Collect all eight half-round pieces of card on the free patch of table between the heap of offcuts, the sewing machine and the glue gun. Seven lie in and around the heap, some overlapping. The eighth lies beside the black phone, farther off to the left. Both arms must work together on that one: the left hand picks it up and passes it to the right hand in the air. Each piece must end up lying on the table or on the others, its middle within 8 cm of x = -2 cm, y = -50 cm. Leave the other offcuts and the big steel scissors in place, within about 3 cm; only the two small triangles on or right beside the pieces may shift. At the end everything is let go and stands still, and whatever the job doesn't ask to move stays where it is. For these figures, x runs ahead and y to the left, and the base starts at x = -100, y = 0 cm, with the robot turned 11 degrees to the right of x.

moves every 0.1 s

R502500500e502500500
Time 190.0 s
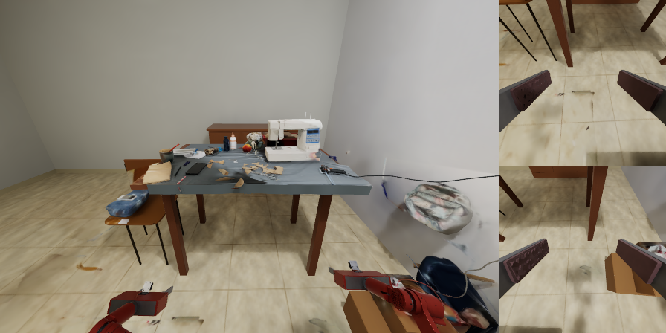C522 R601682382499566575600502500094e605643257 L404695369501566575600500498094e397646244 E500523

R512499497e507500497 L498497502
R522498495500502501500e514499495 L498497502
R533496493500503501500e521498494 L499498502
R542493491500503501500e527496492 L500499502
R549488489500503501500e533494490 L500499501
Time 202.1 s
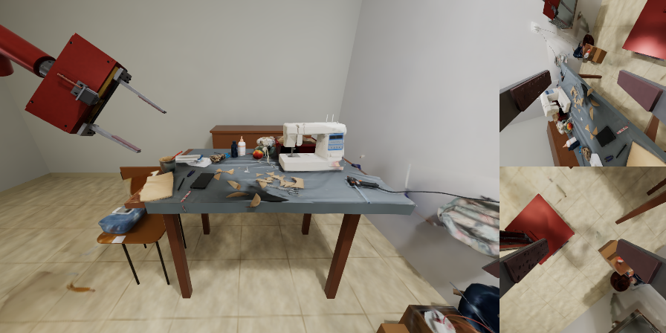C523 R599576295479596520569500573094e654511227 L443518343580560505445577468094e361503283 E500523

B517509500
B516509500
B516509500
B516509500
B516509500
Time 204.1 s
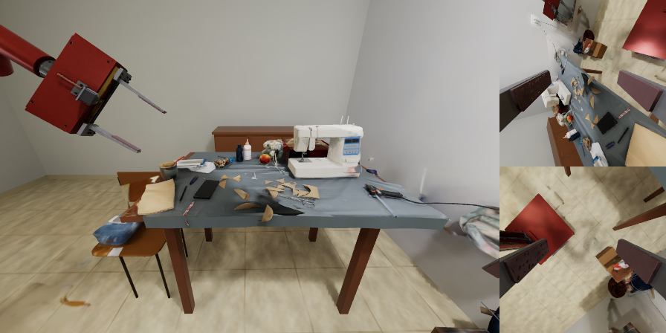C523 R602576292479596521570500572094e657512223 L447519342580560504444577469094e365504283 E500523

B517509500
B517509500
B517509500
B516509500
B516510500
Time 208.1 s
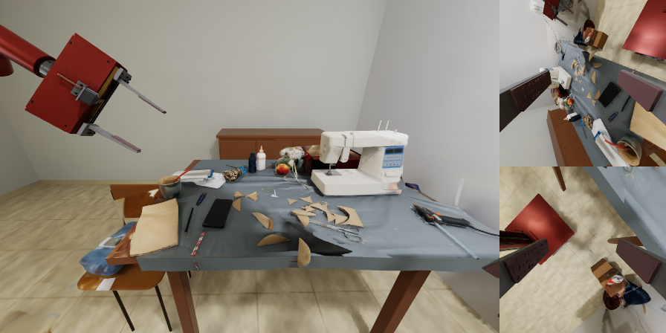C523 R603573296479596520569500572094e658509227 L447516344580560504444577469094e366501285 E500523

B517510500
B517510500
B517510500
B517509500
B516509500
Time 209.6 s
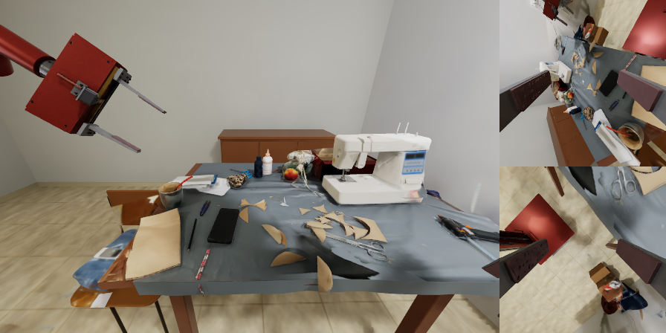C523 R604576295479596520568500573094e661511228 L448518342580560505445577468094e367504281 E500523

B516509500
B517509500
B517509500
B517509500
B516510500
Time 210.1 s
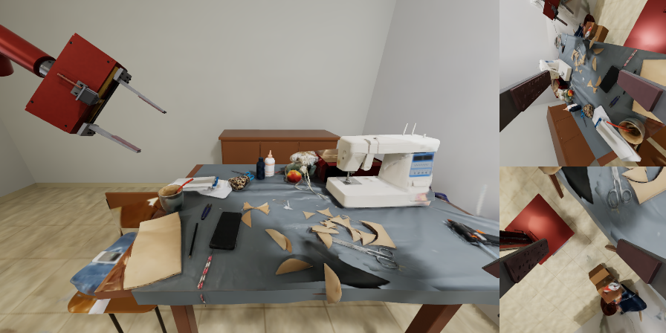C522 R603576296479596520569500572094e659511227 L448518343580560504444577469094e366504284 E500523

B516510500
B512507500
B508505500
hold
hold
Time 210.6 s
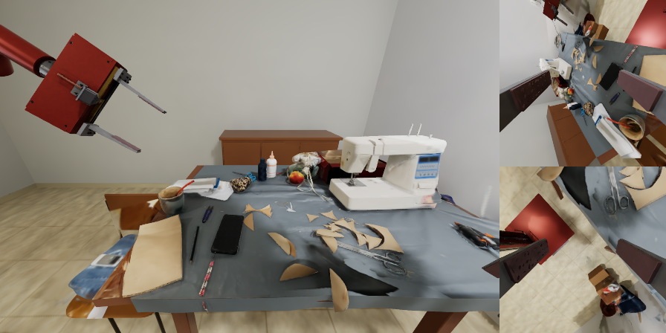C523 R604577294479596520569500572094e659512226 L448520342580560504445577469094e367505282 E500523

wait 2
R500498503500499499500e498497503
R499495511500497496500e491488511
R497491521501495492500e481476522
R491489531501491489500e470468534
R481491539500487486500e459464548
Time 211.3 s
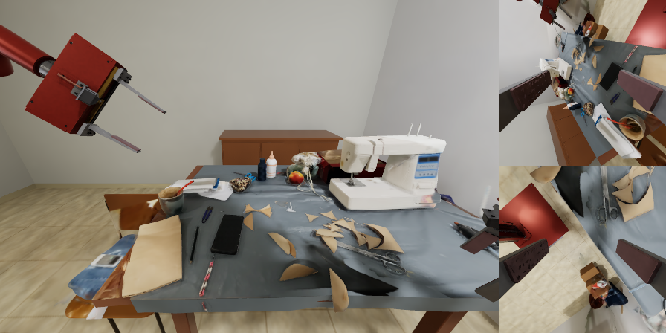C523 R601573304489598519560491579094e649503238 L448520342580560504444577469094e367505282 E500523

R468496545499484485500e449467561
R454505546497479486500e441476570
R439516543496475488500e435488575
R425527536494473491500e432501575
R416537525493473494500e431514571
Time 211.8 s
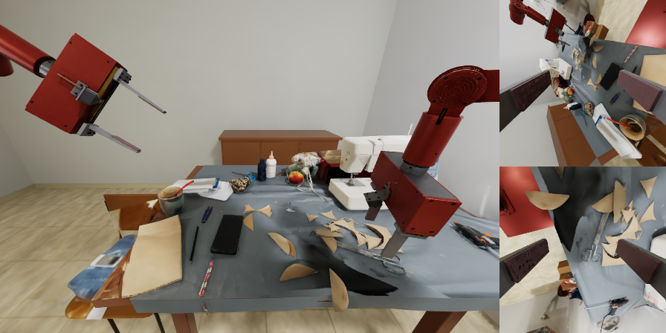C523 R571579327503599513520487597094e619495273 L448520342580560505445577468094e367505282 E500523

R414543512492474497500e434524562
R419544499491476499500e440530551
R430540491492480501500e450530538
R446531488494485502500e463525526
R468519491496491501500e478516514
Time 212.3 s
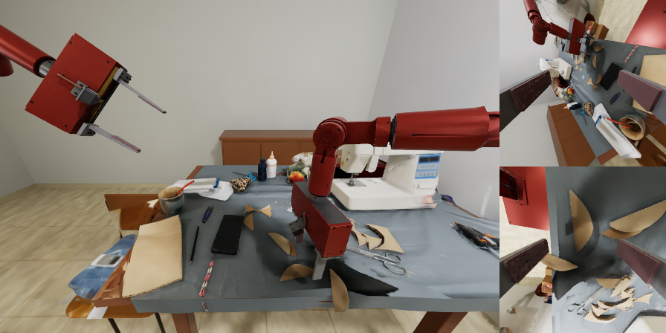C523 R536598326501600501484499599094e594507295 L448520342580560505445577468094e367505282 E500523

R488508496498497500500e491507505
R498502499
hold
hold
hold
R499502500500499500460
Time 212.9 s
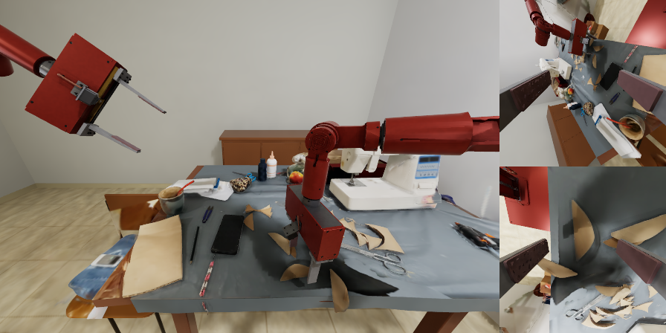C523 R534599326501600500482500598086e592509296 L448520342580560505445577469094e367505282 E500523

R499504500500499500460
R499505500500500500476
R499504501500500500494
R500504501
R500505500
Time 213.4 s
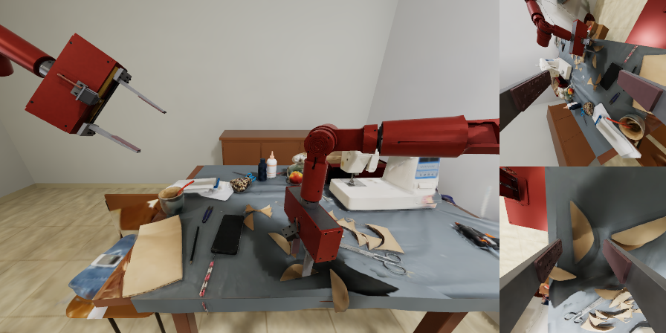C523 R533601326500600500482500598056e592510297 L448520342580560505445577469094e367505282 E500523

R499505501
R499504501
R499504500
R500504500e503506505
R500504501e504507506
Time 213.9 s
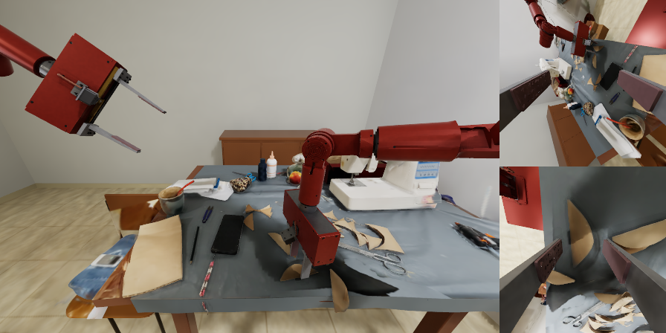C523 R533603327500600500482500598055e591511298 L448520342580560505445577469094e367505282 E500523

R499505501
R499503500
hold
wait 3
R500506500
R499511499
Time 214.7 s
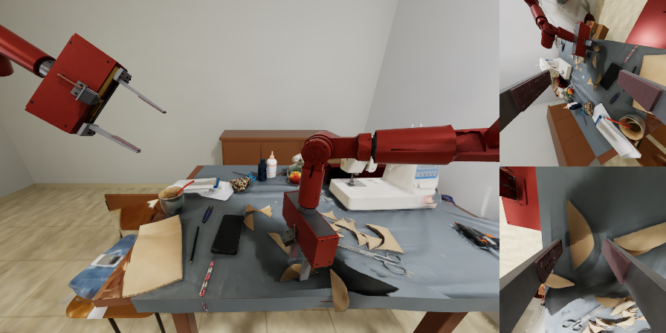C523 R533605327500600500482500598055e592513300 L448520342580560505445577469094e367505282 E500523

R499511499
R500507500
R500505500
R500503500500499500469
R500501500500499500469
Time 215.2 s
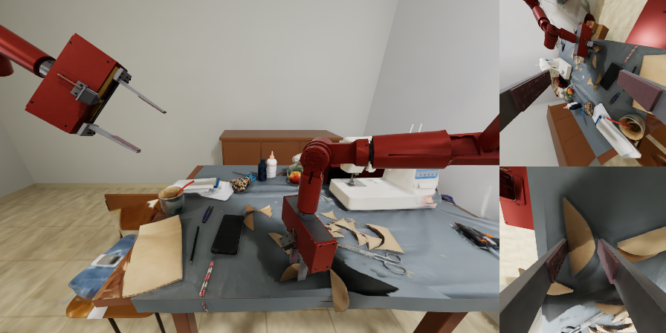C523 R533608327500600500482500598038e592514301 L448520342580560505445577469094e367505282 E500523

R501500498500499500484
R500500498500499500489
R500499499500500500489
R500500500500500500489e501504503
R500494500e502501501
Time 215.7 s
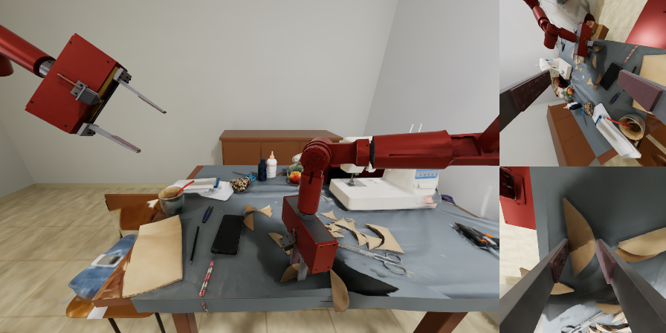C523 R533608326501600500481500598036e592514301 L448520342580560505445577469094e367505282 E500523

R500489500
R499486500
R500486500
R500486500
R500486500
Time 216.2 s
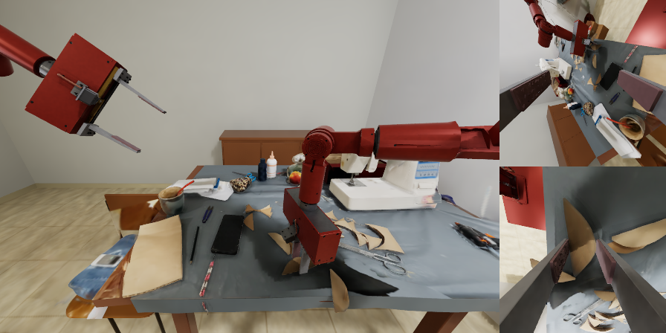C523 R533601326501600500481500598036e592512299 L448520342580560505445577469094e367505282 E500523

R500491500
R500497500
hold
hold
R505498508500503501490e505501501
R523493529501513502490e519503503
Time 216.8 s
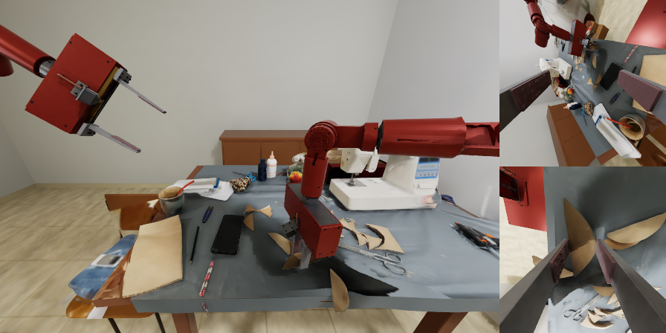C523 R535598329499600501486499599036e596512298 L448520342580560505445577469094e367505282 E500523

R551488554503527503490e537505504
R582487571503539504490e552508503
R612489573502548504490e563513499
R640496562501554503490e569517494
R658505541499556502490e571520487
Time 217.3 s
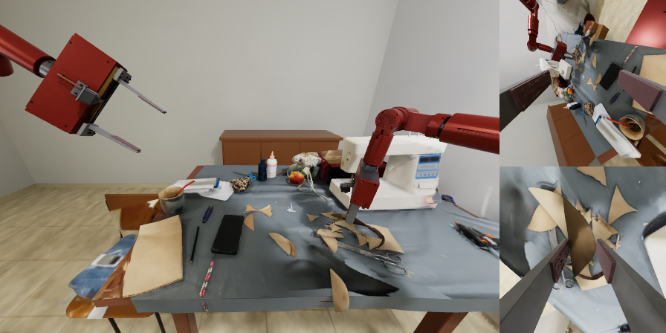C523 R590593361496600507562497578036e623517297 L448520342580560505445577469094e367505282 E500523

R664513515497555501490e567523481
R655519490496551500490e559523477
R633521473495545500490e549521476
R600518468495534500490e535517480
R558512477497520500490e520510487
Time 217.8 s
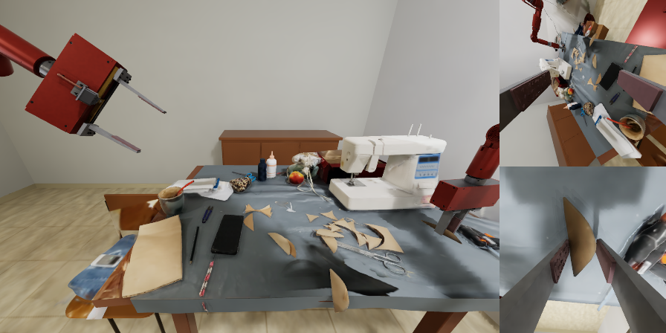C523 R658602352500600501599500510036e649527286 L448520342580560504445577469094e367505282 E500523

R521505490499508500490e508504495
R504501498
hold
hold
hold
R500505500
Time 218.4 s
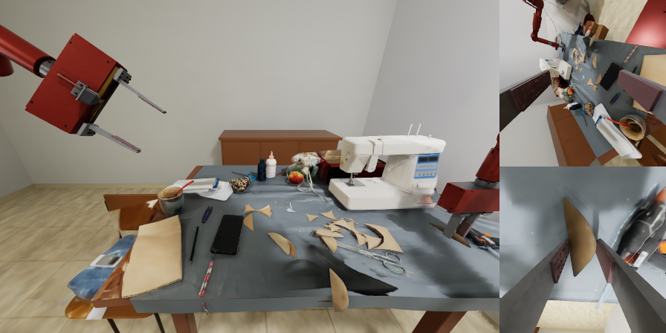C523 R661603351500600500600500507036e650528285 L448520342580560505445577469094e367505282 E500523

R500509500
R499510500
R500510500
R500507500
R500504500
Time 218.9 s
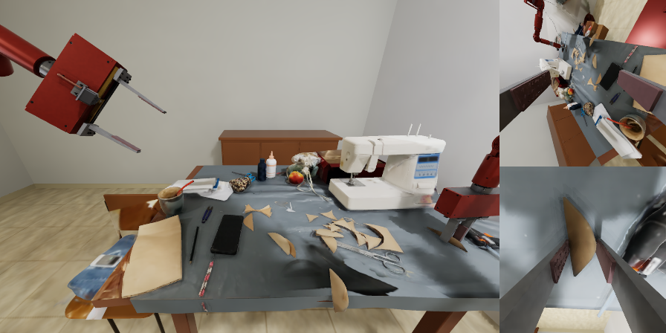C523 R660607351500600500600500507036e651529285 L448520342580560505445577469094e367505282 E500523

R500503500
R500502500500500500514
R500501500500500500510
hold
hold
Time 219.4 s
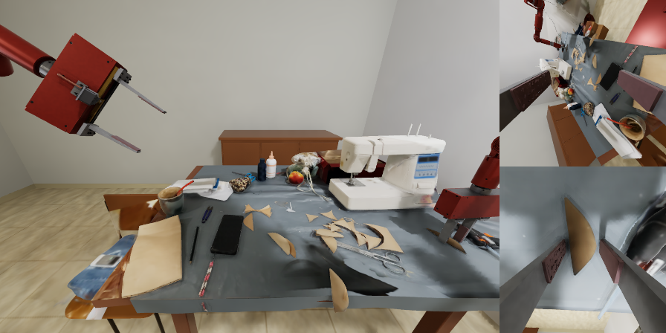C523 R660608351500600500600500507046e651530285 L448520342580560505445577469094e367505282 E500523

hold
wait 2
R500495500
R500490500
R500487500
R500486500
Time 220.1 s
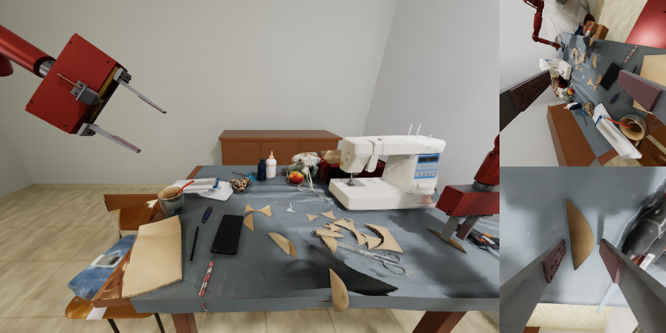C523 R661605351500600500600500506046e651529285 L448520342580560505445577469094e367505282 E500523

R500486500
R500491500
R500497500
hold
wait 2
R490498506500495500500e495499504
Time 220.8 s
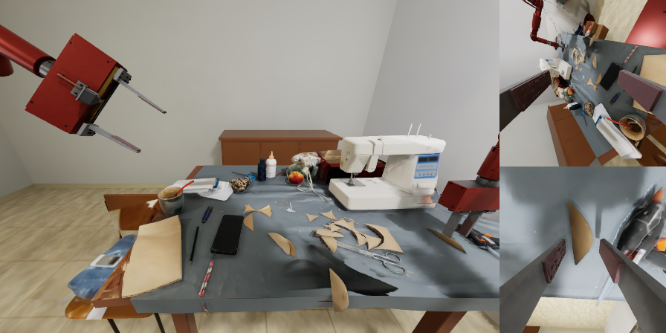C523 R660601351500600500600500508046e648527286 L448520342580560504445577469094e367505282 E500523

R463494518501482500500e483495513
R428490530502467499500e468489522
R397490532502455499500e453486527
R376492525501448499500e442486529
R367497511500445499500e436488526
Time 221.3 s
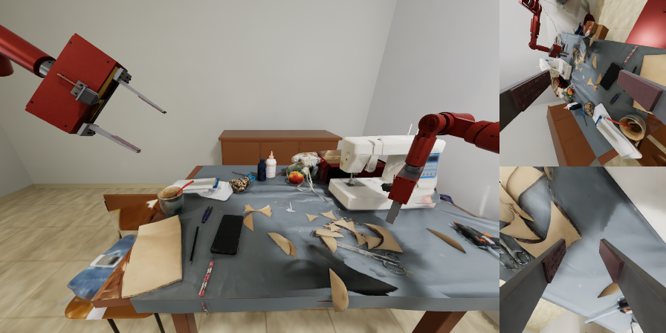C523 R613597365500600503568498573046e628522298 L448520342580560505445577468094e367505282 E500523

R369502496499446499500e435490520
R386507484498452499500e440493513
R412508479498463499500e453496507
R448506484499478500500e471498503
R480503494500491500500e489499501
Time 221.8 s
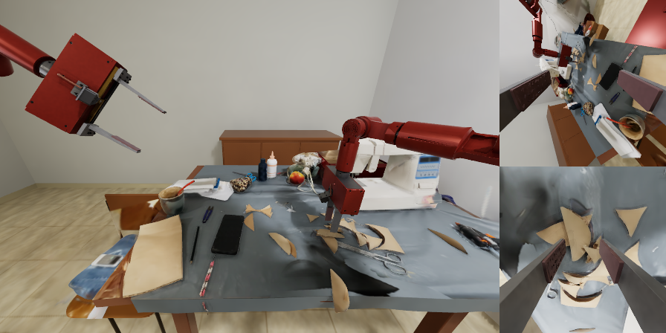C523 R567599359500600500508500600046e604519304 L448520342580560505445577469094e367505282 E500523

R497500499
hold
hold
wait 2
R497503499496497500500
R494506497492494500500
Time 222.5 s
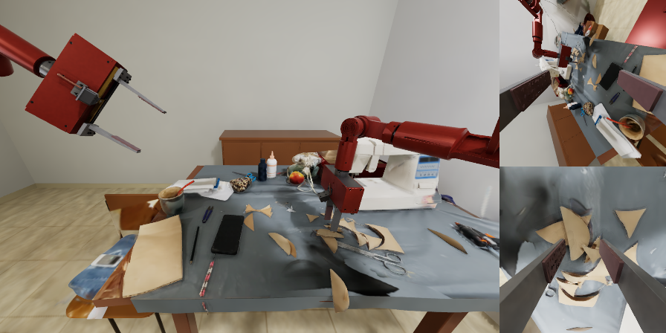C523 R567599359500600497505503600046e602521305 L448520342580560504445577469094e367505282 E500523

R492508496490493500500
R492508496490493500500
R495512497494496500500
R498514498
R500512500
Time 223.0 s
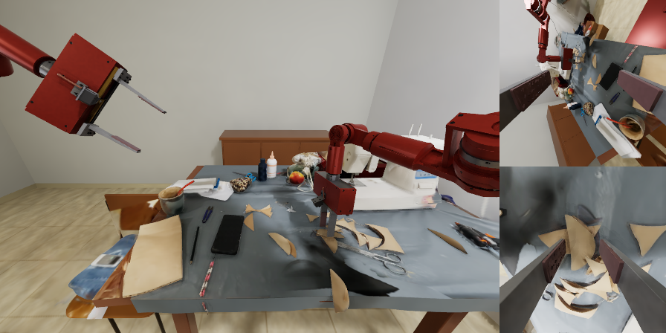C523 R564604358501599486497514599046e594529310 L448520342580560505445577468094e367505282 E500523

R500507500
R500505500
R500505500
R500504500500501500495
R500502500500501500495
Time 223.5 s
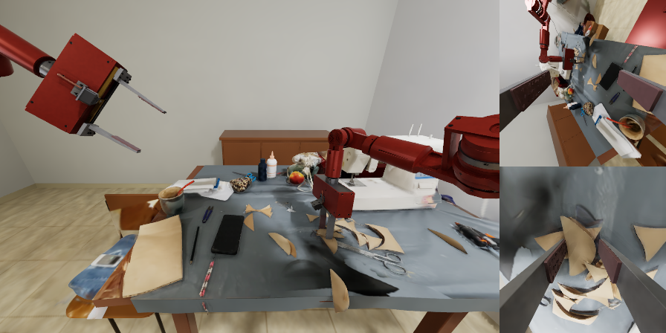C523 R564607358500599486497514599043e595530310 L448520342580560505445577468094e367505282 E500523

R500500500500500500482
R500500500500500500484
R500501500500500500489
R500501500500500500489
R500500500500500500489
R500495500
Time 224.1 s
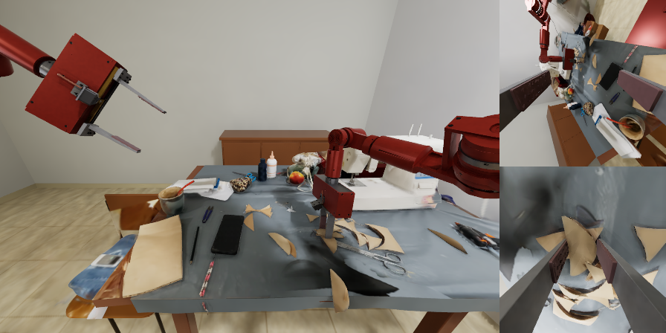C523 R564607358500599486497514599037e595530310 L448520342580560505445577468094e367505282 E500523

R500491500
R495491500
R490491499
R492494499
R494492499
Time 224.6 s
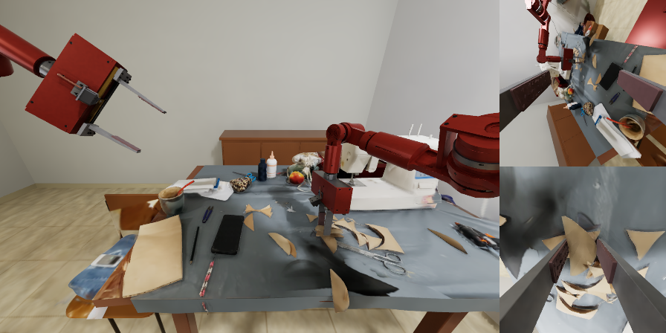C523 R562603358501599486498514599037e591529310 L448520342580560505445577468094e367505282 E500523

R495488499
R496489500
R497495500
hold
hold
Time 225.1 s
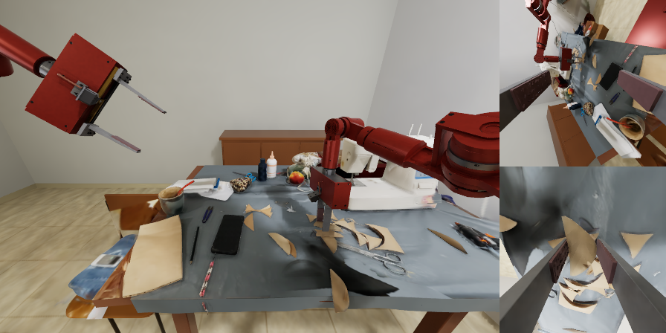C523 R560600358501599486498514599037e590529309 L448520342580560505445577468094e367505282 E500523

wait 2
R506499502500503500490e504499500
R520499509501511499490e513499501
R540498517503521498490e525499501
R559497522504531498490e537498500
R575497523504538498490e545499498
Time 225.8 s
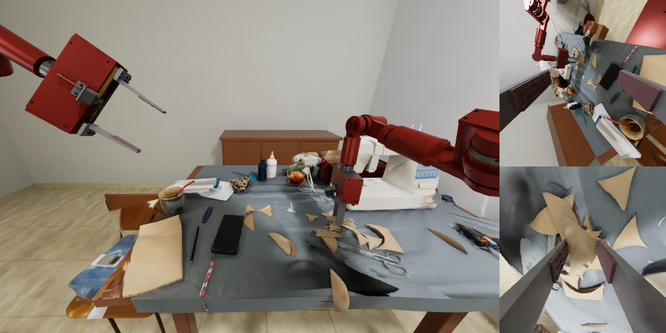C523 R579598365498600490533510594037e600529309 L448520342580560505445577468094e367505282 E500523

R586498520504543497490e549500495
R594500514504546497490e552501492
R596502506504546498490e554501488
R594503499503544498490e550502485
R586504493502540498490e543504485
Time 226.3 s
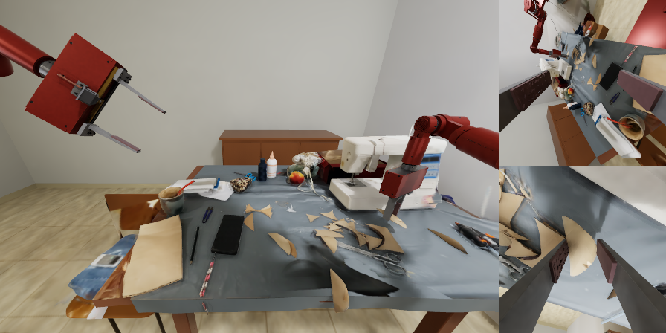C523 R627599368499600498592502539037e625530304 L448520342580560504445577469094e367505282 E500523

R572505489502534499490e537504485
R554505489502526499490e529502486
R532503492501515499490e516502492
R512501497500505500490e505501498
R502500499
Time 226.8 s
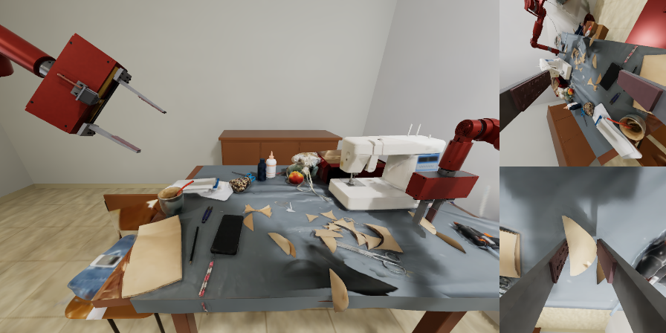C523 R647600364500600500600500507037e636531299 L448520342580560505445577468094e367505282 E500523

R500501500
hold
hold
R500506500
R500511500
R500512500
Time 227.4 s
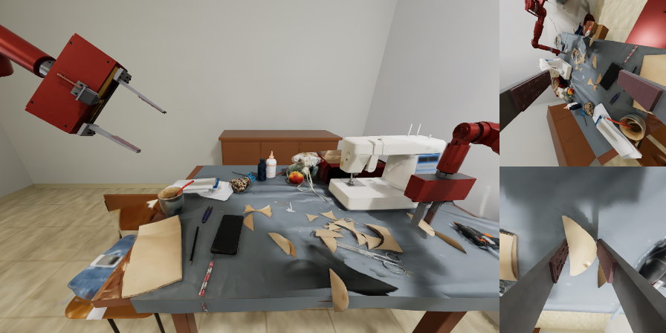C523 R647603364500600500600500508037e637531299 L448520342580560505445577468094e367505282 E500523

R500511500
R500510500
R500508500
R500506500
R500504500
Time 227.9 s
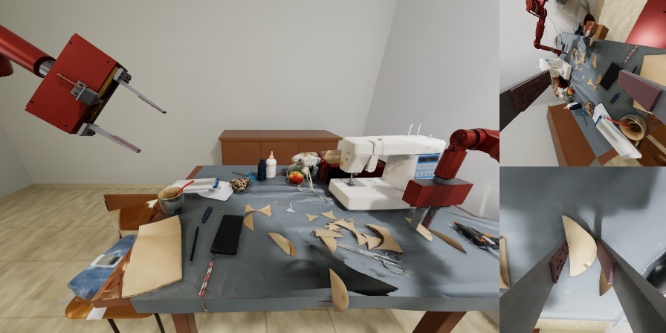C523 R647607364500600500600500508037e638533298 L448520342580560505445577468094e367505282 E500523

R500502500500501500514
R500501500500501500510
hold
hold
hold
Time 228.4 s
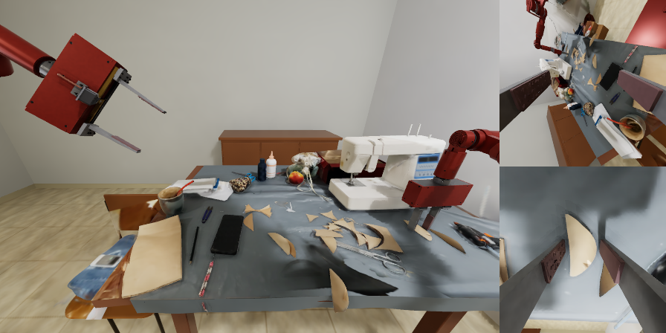C523 R647607364500600500600500507047e638533298 L448520342580560505445577468094e367505282 E500523

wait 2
R500495500
R500490500
R500487500
R500486500
R500486500
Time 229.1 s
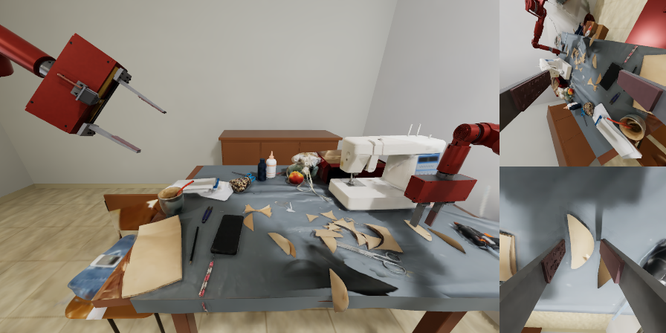C523 R647602364500600500600500506047e637532299 L448520342580560505445577468094e367505282 E500523

R500491500
R500497500
hold
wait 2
R493499503500496500500e497499501
R474497508501486500500e490496504
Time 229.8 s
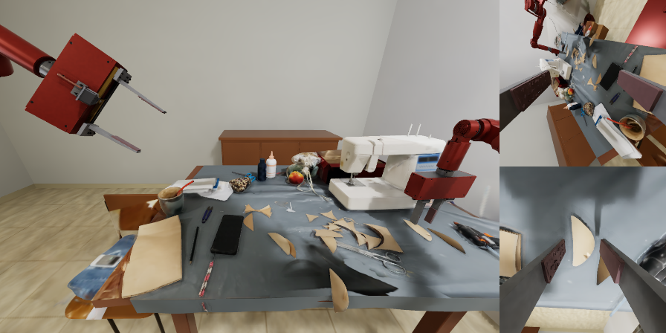C523 R645600365500600500599500512047e634530299 L448520342580560504445577469094e367505282 E500523

R450494514502474500500e483491505
R429492515503464500500e474487507
R413492511502457500500e468484507
R404493502502452499500e463484506
R402497492501451499500e462483503
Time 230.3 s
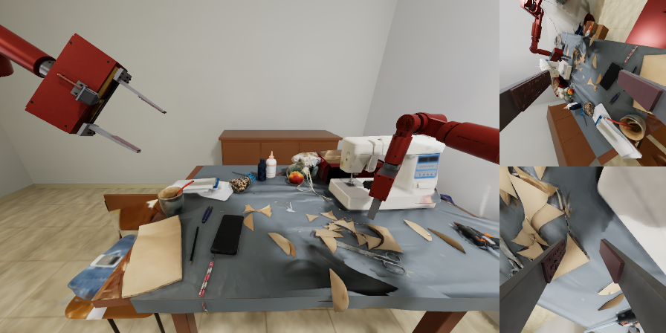C523 R603597370499600504565498576047e620523303 L448520342580560505445577468094e367505282 E500523

R408500482500452499500e461484502
R419503475499457498500e463486500
R435505473498464498500e468488499
R452506476498473498500e475492498
R473504484499484499500e485495498
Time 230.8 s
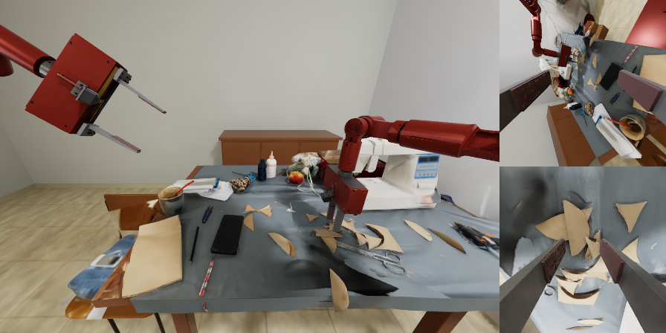C523 R568599359500600500504500600047e604517303 L448520342580560505445577468094e367505282 E500523

R490501494499494500500e494498499
hold
hold
hold
hold
R498502500
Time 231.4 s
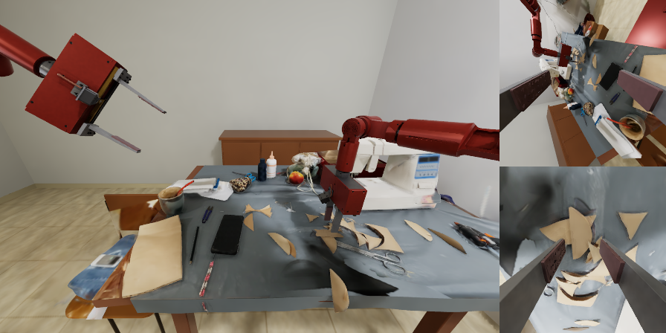C523 R567599358500600500501500600047e603517303 L448520342580560505445577468094e367505282 E500523

R497503500498500500500
R497504499
R497504499497500500500
R497503500497500500500
R496504500497500500500
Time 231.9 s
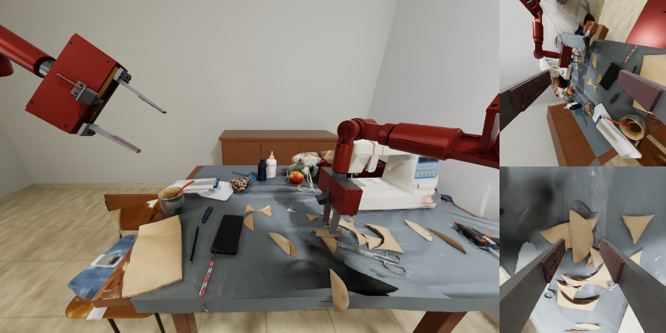C523 R566601358500600496501504600047e600520305 L448520342580560505445577468094e367505282 E500523

R497503499
R497503499498500500500
R497503500497500500500
R496504500
R496504499498500500500
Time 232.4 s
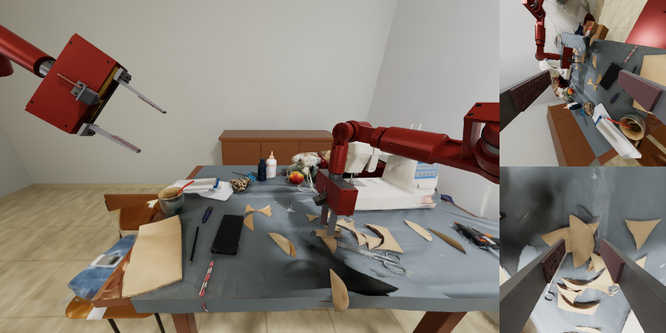C523 R564602358500600492501508600047e597523307 L448520342580560505445577468094e367505282 E500523

R497503499498500500500
R499502500
hold
hold
hold
R499506500
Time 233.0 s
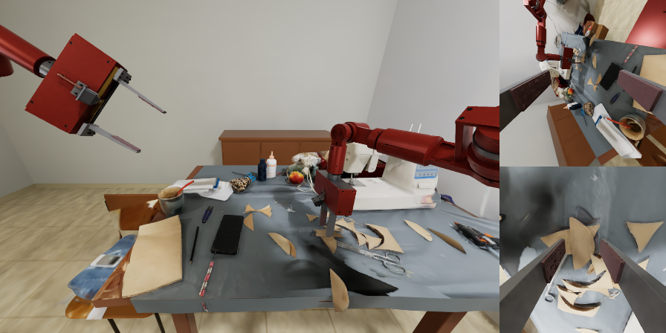C523 R563603358500600491501509600047e596524308 L448520342580560505445577468094e367505282 E500523

R498511500
R498510500
R499506500
R500505500
R500503500499500500492
